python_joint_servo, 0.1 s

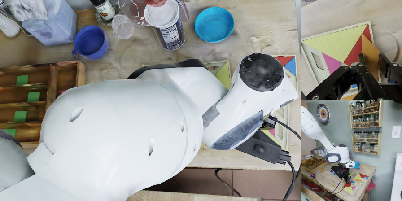R joints 11 6 -46 -152 14 155 -28, 333 -251 40, 0 2 -100, 34 94 2, 28. Camera 144 -205 856, 28 24 -93, 7 -97 -23
arm.servo_j([0.190, 0.101, -0.800, -2.651, 0.240, 2.702, -0.493])
arm.gripper.move(0.028)

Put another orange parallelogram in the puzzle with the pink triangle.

arm.servo_j([0.094, 0.178, -0.777, -2.574, 0.313, 2.693, -0.747])
arm.gripper.move(0.018)
